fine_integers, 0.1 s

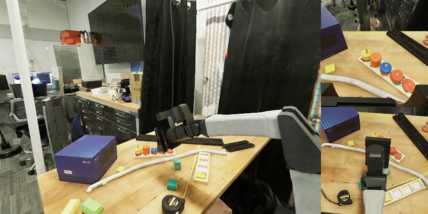R 519 15 93, 87 -3 -50, -4 -100 0, 46. Camera 66 440 447, 71 -66 -25, -69 -73 -4
51893,1473,9318,27045,-490,15662,4596

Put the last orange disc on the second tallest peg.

51842,1411,8748,27113,-556,15441,4613
